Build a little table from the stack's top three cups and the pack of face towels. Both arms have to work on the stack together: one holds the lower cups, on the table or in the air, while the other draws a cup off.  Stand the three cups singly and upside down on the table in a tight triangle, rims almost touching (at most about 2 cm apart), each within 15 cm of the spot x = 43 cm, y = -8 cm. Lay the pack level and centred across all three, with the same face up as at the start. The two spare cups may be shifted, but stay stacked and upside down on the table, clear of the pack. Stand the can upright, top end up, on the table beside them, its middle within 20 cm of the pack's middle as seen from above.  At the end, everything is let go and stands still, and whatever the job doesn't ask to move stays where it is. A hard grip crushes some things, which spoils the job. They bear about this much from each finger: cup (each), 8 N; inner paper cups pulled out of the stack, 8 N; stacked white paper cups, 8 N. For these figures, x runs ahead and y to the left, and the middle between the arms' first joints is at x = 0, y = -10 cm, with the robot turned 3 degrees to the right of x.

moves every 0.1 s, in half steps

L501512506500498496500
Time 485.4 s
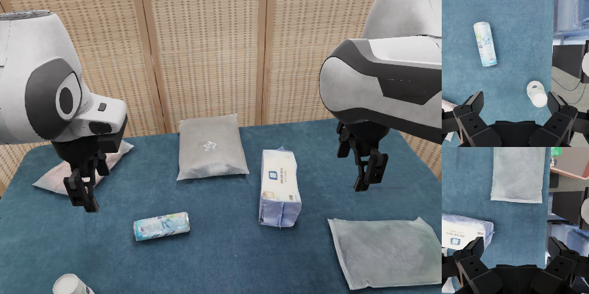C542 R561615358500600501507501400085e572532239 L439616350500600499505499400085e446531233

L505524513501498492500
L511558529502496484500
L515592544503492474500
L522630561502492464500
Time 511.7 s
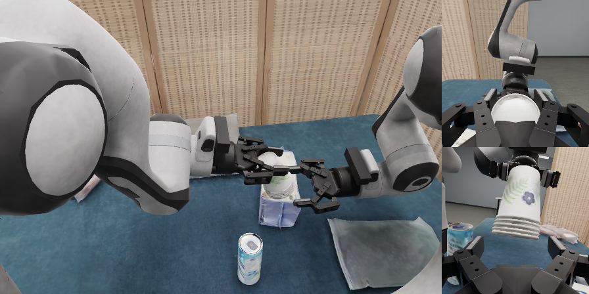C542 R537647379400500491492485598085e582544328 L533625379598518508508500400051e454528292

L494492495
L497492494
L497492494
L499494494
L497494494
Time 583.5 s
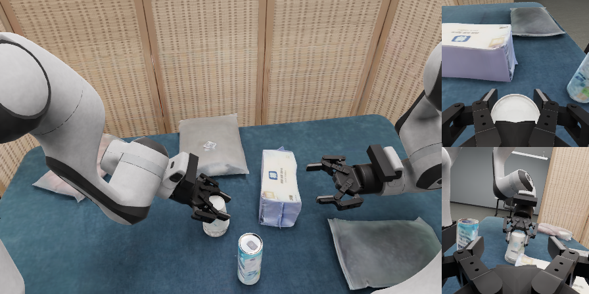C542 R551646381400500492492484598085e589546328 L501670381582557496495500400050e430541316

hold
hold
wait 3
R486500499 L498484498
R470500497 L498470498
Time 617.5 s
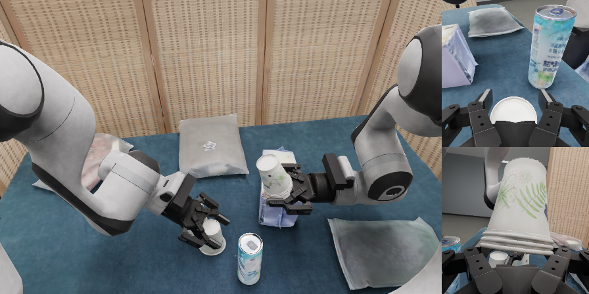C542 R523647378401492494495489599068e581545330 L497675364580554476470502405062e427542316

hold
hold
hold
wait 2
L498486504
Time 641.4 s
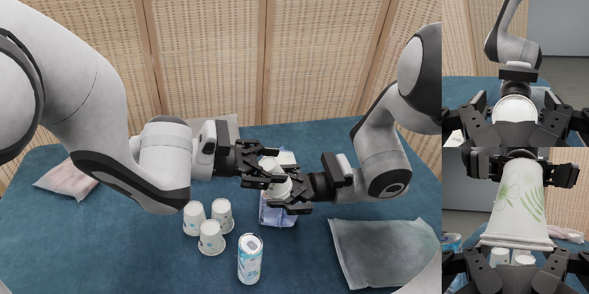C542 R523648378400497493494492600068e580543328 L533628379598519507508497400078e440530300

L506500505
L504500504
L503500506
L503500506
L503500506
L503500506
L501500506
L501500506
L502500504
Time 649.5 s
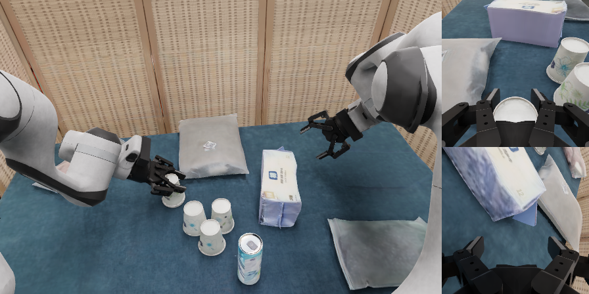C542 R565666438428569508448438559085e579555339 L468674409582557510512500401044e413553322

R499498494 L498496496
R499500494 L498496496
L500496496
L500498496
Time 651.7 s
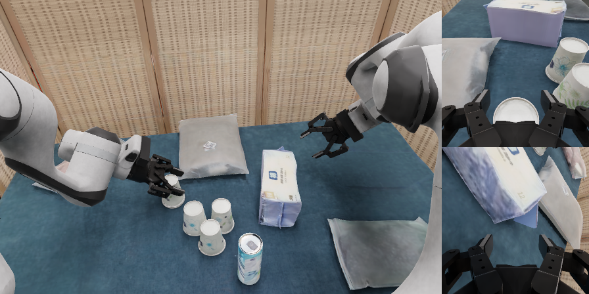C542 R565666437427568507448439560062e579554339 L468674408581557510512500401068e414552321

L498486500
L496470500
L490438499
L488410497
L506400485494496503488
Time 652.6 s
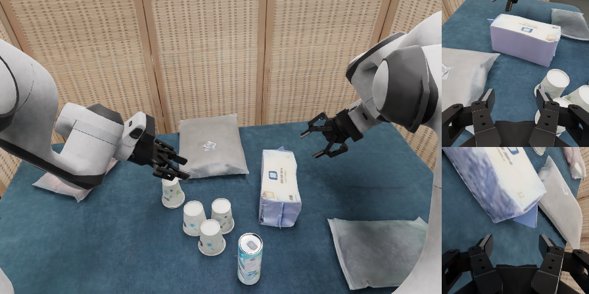C542 R565666437427568508448439560062e579554339 L472656405577563510520491402056e423539310

L646474411458468538500
L648492409458464540500
L644502411458464538500
L631522417460466536500
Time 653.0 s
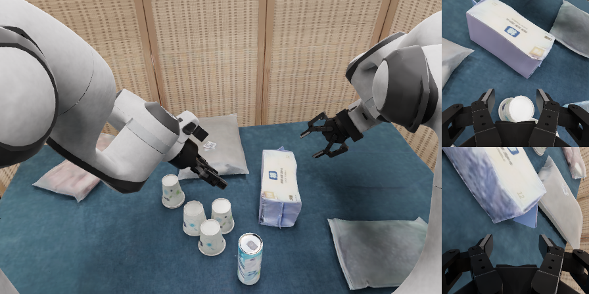C542 R565666437427568508448439560062e579554339 L496654392562578506540475412056e441530300

L620538426462470534500
L598546444469476529500
L585550457474482521500
L561546474480488514500
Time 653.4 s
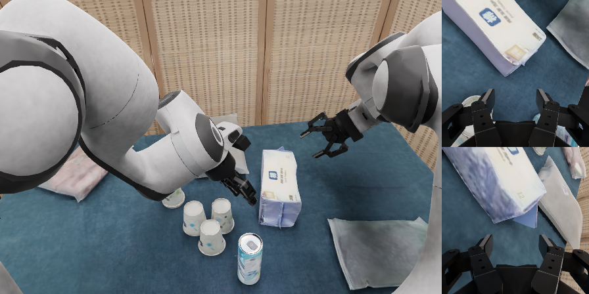C542 R565666437427568507448439560062e579554339 L513658379547588499559468426056e449529298

L545544489485492508500
L528538503492496503500
L517530510
L513522513
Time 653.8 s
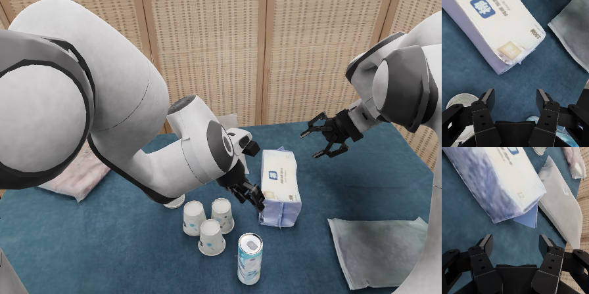C542 R565666437427568507448439560062e579554339 L516661377544590498563467430056e450530300

L513518513
L515516514
L517514512
L517514512
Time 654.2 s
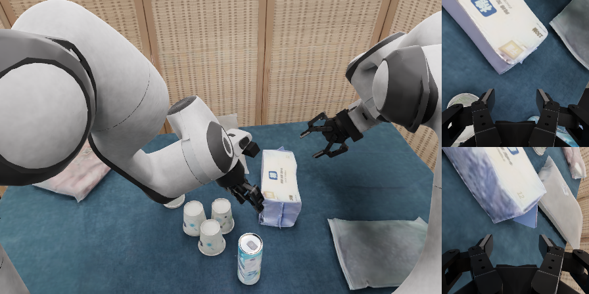C542 R565666437427568507448439560062e579554339 L516662377543590497563467429056e450531301

L515510512
L511506509
L505502507
hold
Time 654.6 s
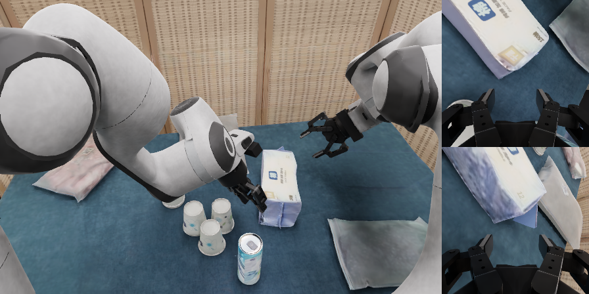C542 R565666437427568507448439560062e579554339 L518664379545589496562466429056e449533305

L498496498
L496494496
L496494496
L496494496
L496494496
L496494496
L496494496
L496494496
R490510501 L496508496
R480520502500502500500 L496522496500502500500
R462540500 L506546501
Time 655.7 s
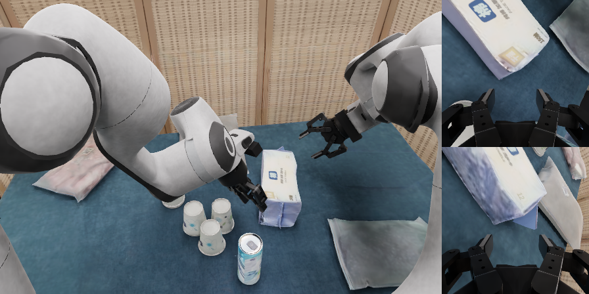C542 R563667437427568507448439560062e579555340 L518664379545589496562466429056e449533306

R448556501 L517570508500504500500
R446558496502506498500 L526574517
R447552490504506498500 L535574526
R456532481504508498500 L538558536
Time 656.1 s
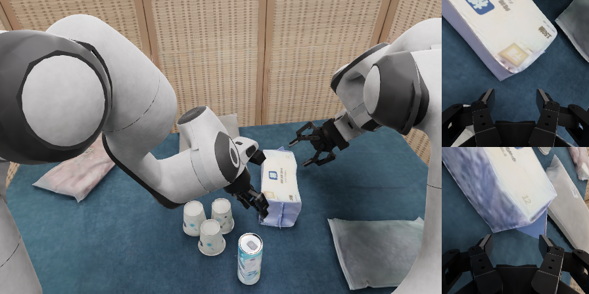C542 R556675436428569505447440561062e577557342 L520671380543590496561468427056e450536311

R467516474506508501500 L537542546
R475504471508506501500 L533528548
R481496468508506501500 L527522545
R489488475510506499476 L521520532496500498476
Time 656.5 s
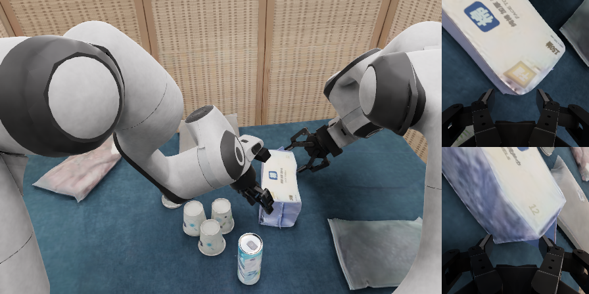C542 R552678433427569504448441562061e576558342 L524672385544590497561468427055e451539316

R492484481510506499476 L514520522496500498476
R494482485510506499478 L509520511494500497477
R494484485508504499493 L507520511496500498493
R490488479508502501500 L505520513
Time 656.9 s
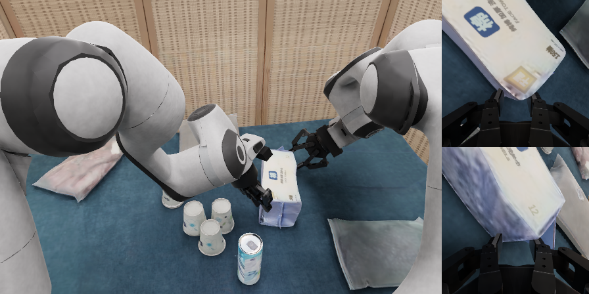C542 R553678433428569506448441562038e576556341 L525672385543590496561468427032e451540316

R490488481508502501500 L505520513
R490490481506502501500 L507520513
R492492479 L507518511
R492496479 L507516511
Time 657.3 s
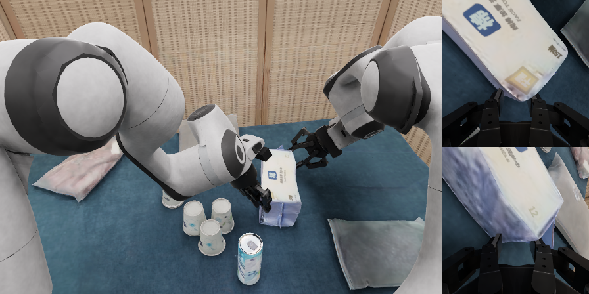C542 R552676433429569510449438560038e575554339 L524674385544590495560466428032e451541317

R494500481 L507512511
R494504483 L507510513
R493508487 L506510515
R493510489 L506508515
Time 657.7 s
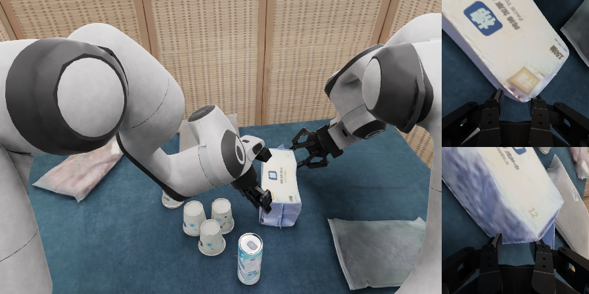C542 R552675432428569511449438560038e575553338 L524674385544590494560466428032e451541318

R493510489 L506508515
R493510489 L506508515
R493510489 L506508515
R493510489 L506508515
R493510489 L506508515
R493510489 L506508515
R493510489 L506508515
R493510491 L506508515
R493510491 L506508515
R493510491 L506508515
R493510491 L506508515
R493504489 L508502517
R491498489 L508494517
R491488487 L508486517
R489478487 L506476517
R490464485 L504458519
R488450483496500502500 L502440520
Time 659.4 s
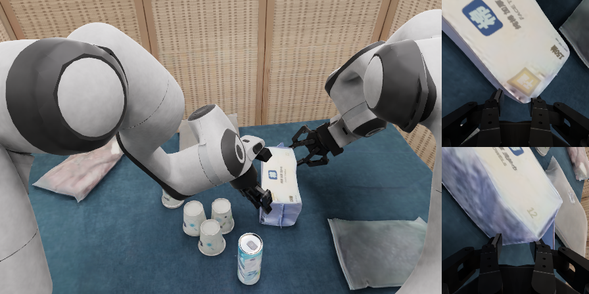C542 R552672432429569512449438559038e574551336 L525674384544590493560465428032e451540317

R486432478 L498414520504500498500
R483418474494502503500 L492390517
R479408470492504503500 L486370517506500499500
R475402467490504503500 L482360514508500499500
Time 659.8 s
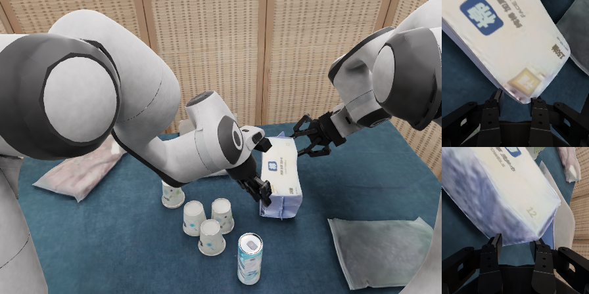C542 R551660432429568515451436559038e574545330 L523665385543590490558464427032e451537312

R468404458488504503500 L473360507508502497500
R463410452488506503500 L468364501508504497500
R454426439488510501500 L453382491507508495500
R447440428488514501500 L441398486509514493500
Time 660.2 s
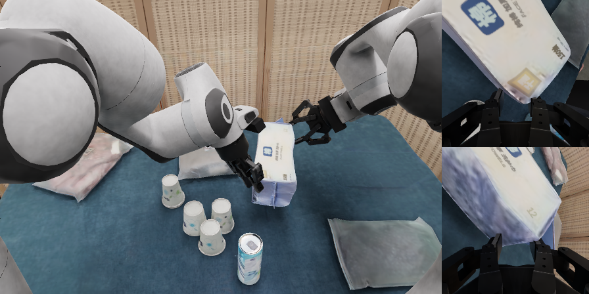C542 R548646429429568519455436562038e572537321 L517650384541590487555464424032e450531301

R436460419488518501500 L428420480509518493500
R425474414490522501500 L418438477509520493500
R419490411492524501500 L412454475511522491500
R415496411492526501500 L412464475511522491500
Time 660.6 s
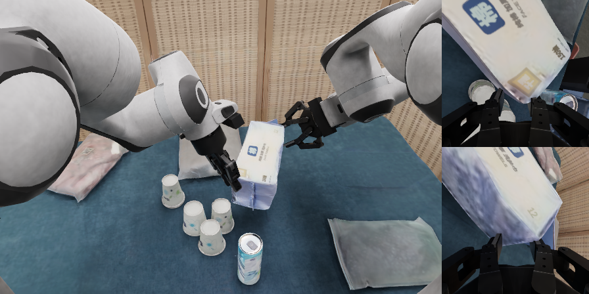C542 R540642420431568527463436568038e569530309 L502645379539590481544464418032e449527293

R413500410492526501500 L414468475511522491500
R413498412492526501500 L418470473511522491500
R409494414494524501500 L420470474511524491500
R406490418494524501500 L423470472511526493500
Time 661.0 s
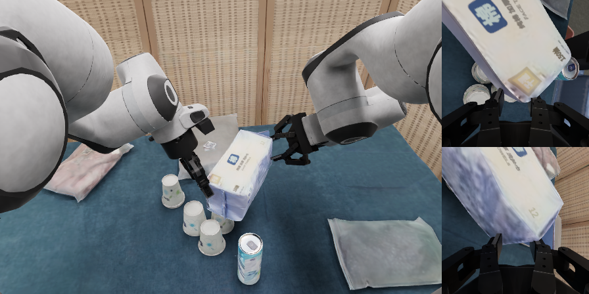C542 R530644408437569536474437574038e566526298 L486644375539589476532463413032e448526289

R404486419496522504500 L423472472511526495500
R401486423496522504500 L425472472508526497500
R407484432498520504500 L432474473508524497500
R410484440500516504500 L440476474508524497500
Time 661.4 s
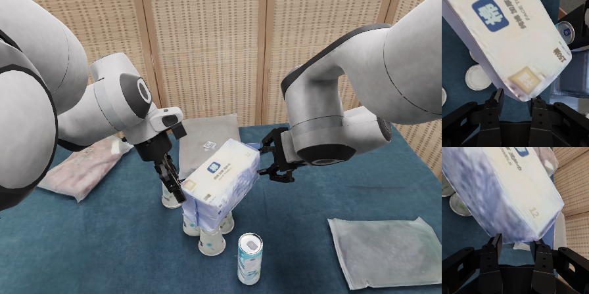C542 R522644398442569543484439578038e564525289 L473644371536589472522463410032e447525286

R418490455502512504500 L456484477508520497500
R425496468502508504500 L468492479508518497500
R435504483 L486504480506512497500
R444510498502500504500 L500512482507510495500
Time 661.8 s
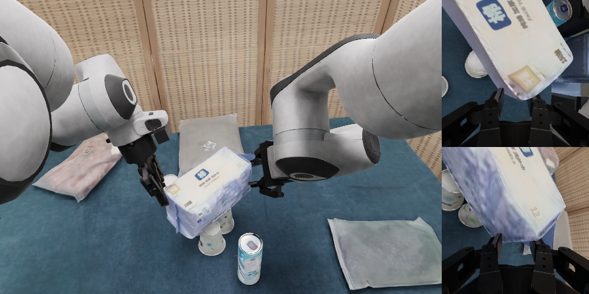C542 R516646390446570547491440579038e563524285 L464644370533589470514464408032e446525286

R451508509 L510512485507506495500
R456508517 L513512489507504495500
R457504524 L515508494506502497500
R457500528 L517502494504502496500
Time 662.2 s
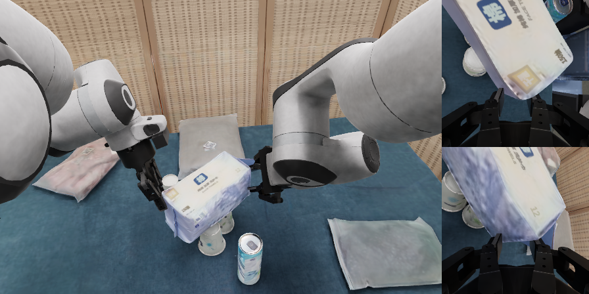C542 R516648387447570548491439579038e563524285 L463646368533589470513464408032e445525286

R457498530 L517500496505502494500
R457498530 L519500496505502494500
R457498530 L519500496505502494500
R457498530 L519500496505502494500
R457498530 L519498496504502496500
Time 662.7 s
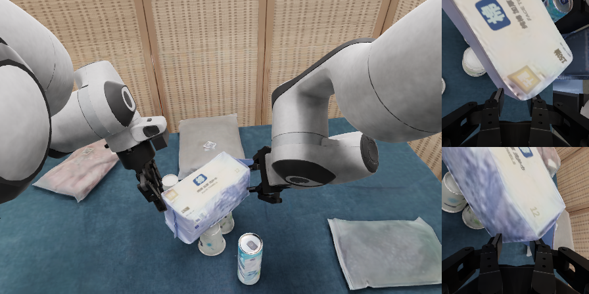C542 R515648387446570548491439579038e563524286 L462647368533590470512465407032e445525286

R461496528 L518496498
R465496524 L520492500
R467494523 L520492500
R470494521 L520492500
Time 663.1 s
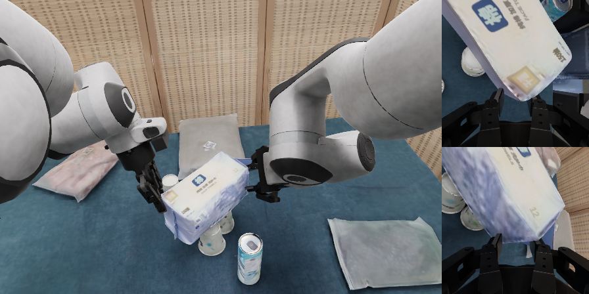C542 R514649388446570547491439579038e562524287 L462648367533590470511465407032e445525286

R470492521 L520492502
R470492521 L520492502
R470492521 L518492502
R470492521 L518492502
R470494521 L518492502
R470494521 L518492502
R470494521 L518492502
R470494519 L518492502
R470494519 L518492502
R467504523 L518502504
R465514524 L515512508
R465522524 L515520508
R467528527 L515526508
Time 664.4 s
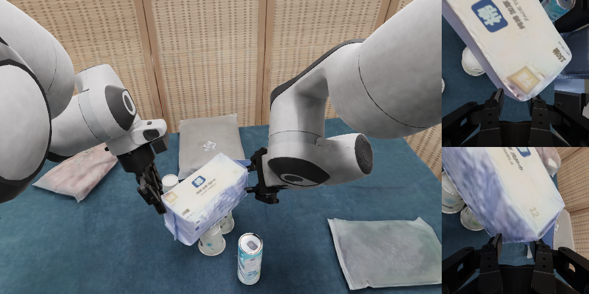C542 R514650388446570548491439579038e562525289 L462649367532590471512465407032e445525286

R467528525 L517528508
R469524525 L517526508
R469514525502496504500 L517518508
R471504525503496506500 L519508510
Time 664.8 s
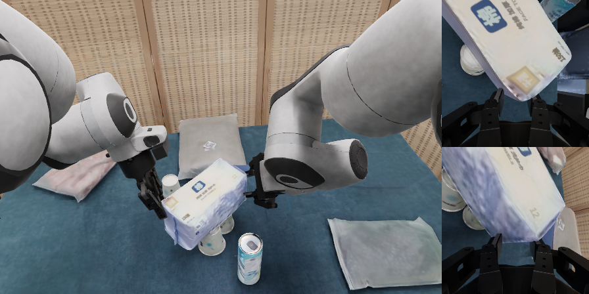C542 R513655388447571547490440579038e561526293 L462653367533590471512465407032e444526288

R471498525503496506500 L519502510
R471494525503496506500 L519498512
R471492525503496506500 L519498510
R473494525503498506500 L519498510
R473494523503498506500 L519498510
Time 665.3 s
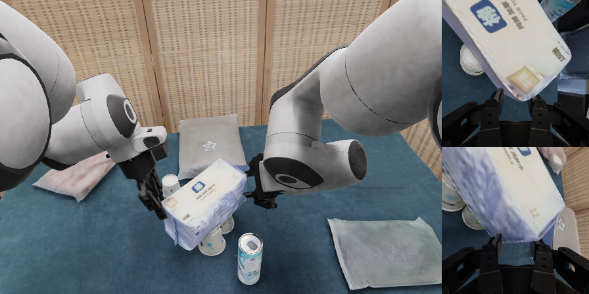C542 R513655389447570547490440579038e560526293 L462653367533590471512465407032e444526289

R473494523503496506500 L519498510
R473494523501496506500 L519498510
R473494523501496506500 L519498510
R473494523501496506500 L519498510
R473494523501496506500 L519498510
R473494523501496506500 L519498510
R473494523501496506500 L519498510
R473494523501496506500 L519498510
R473494523501496506500 L519498510
R483494526501496506522 L507498507502500496528
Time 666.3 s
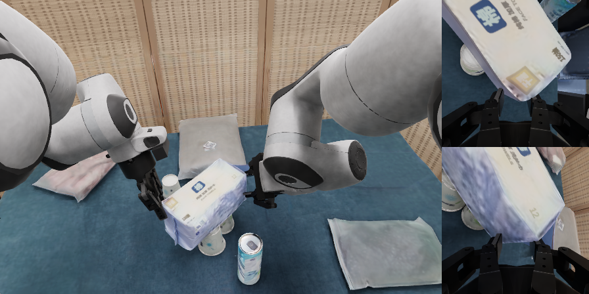C542 R513655389447570548491439579039e560526293 L462653367533590471512465407033e444526289

R495494530501496506522 L498498502502500496528
R510494535501496506521 L482496496502500496527
R534492542502498504508 L467494488500500496513
R548472545500500502525 L457470483500500496526
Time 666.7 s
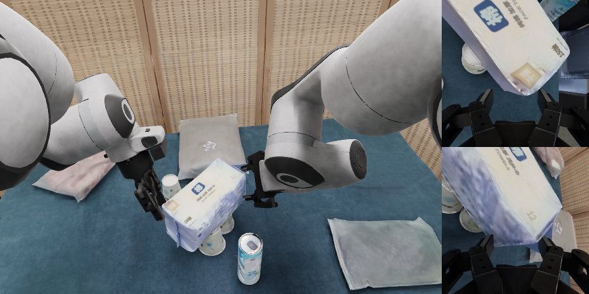C542 R512654389445569547490438578060e561526294 L461653367533590471512466407060e444526289

R557450546500502502525 L454448479500500496525
R556416542500504504525 L454414475500500498525
R554384540502504504516 L455386473500502500515
R549372533502504504500 L459380472
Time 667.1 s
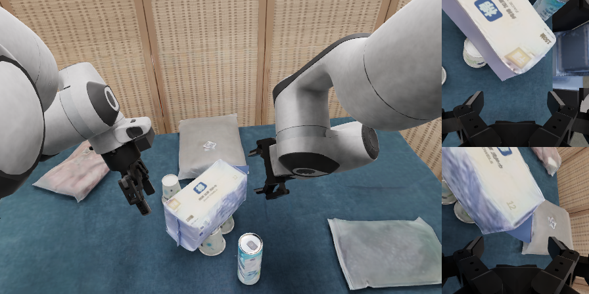C542 R518649394445570545488440579085e562525291 L455647367535589471512465407085e444525285

R546376523502506504500 L463388470
R543404513502506504500 L471416471
R540430506 L475440471
R536458504 L481466474
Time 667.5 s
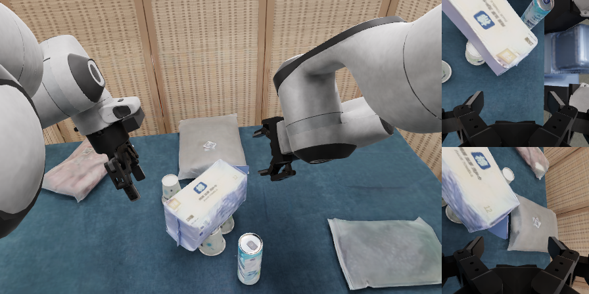C542 R520635396444568547489438578085e566523280 L452633366534590472512466407085e448524277

R531474507 L484482476
R529482509 L486490478
R527482511 L488492479
R527482513 L488492483
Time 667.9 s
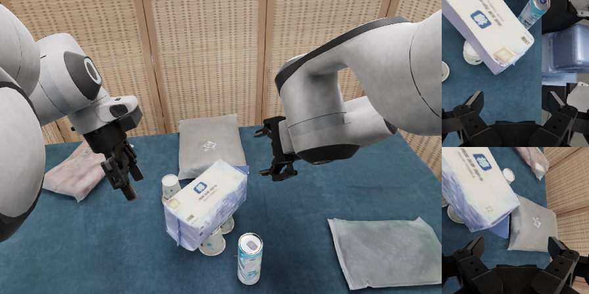C542 R521634395444569547489438578085e566523278 L451631365535589471511465407085e449524276

R527480513 L491492487
R523480512 L493496489
R515484510 L497498492
R506490505 L499502494
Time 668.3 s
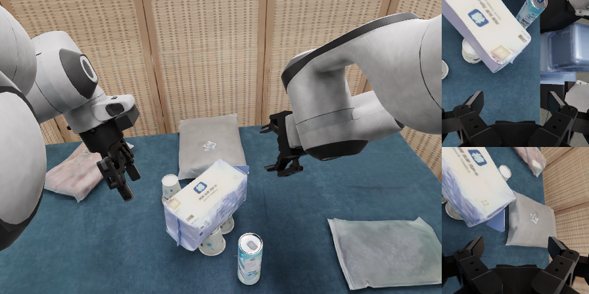C542 R524632397445568547491439578085e567523277 L450630364535589471511466407085e449524275

L500504496
R496502498 L500506498
R496504498 L502504500
R496504498 L502504502
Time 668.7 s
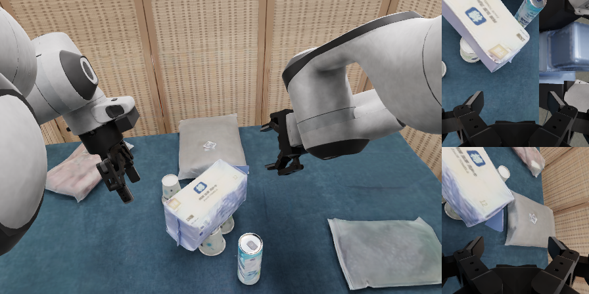C542 R524631397444568548492438578085e567523277 L450630362534589471511465407085e450524274

R498504498 L502502504
R498504498 L502502504
R498504500 L502502504
R498504500 L502502504
L502502504
L502502504
hold
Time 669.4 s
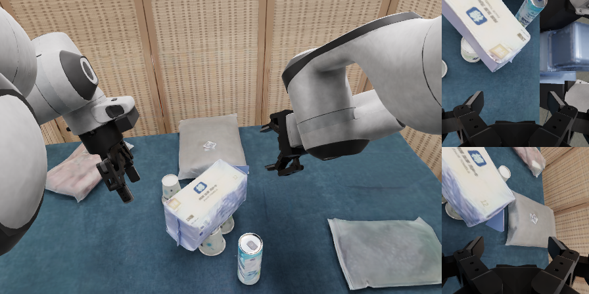C542 R524631397444568547491438578085e567523277 L450630363534589471511466407085e450524274

hold
hold
hold
hold
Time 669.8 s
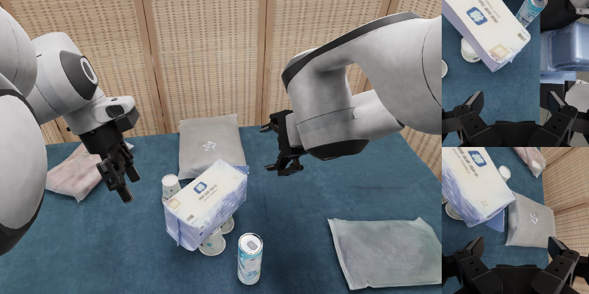C542 R524631397444568547491438578085e567523277 L450630363534590471511466407085e450524274

hold
hold
hold
hold
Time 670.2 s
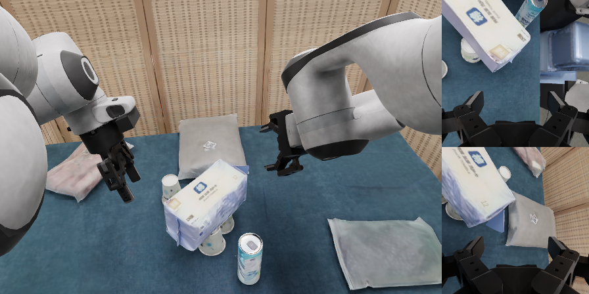C542 R524631396444568547491438578085e567523276 L450630363534590471511466407085e450524274

hold
hold
hold
hold
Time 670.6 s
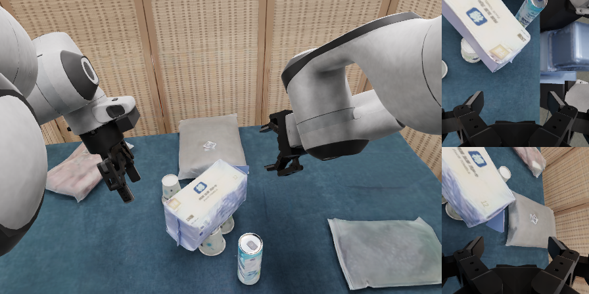C542 R524631396444568547491438578085e567523276 L450630363534590471511466407085e450524274

done
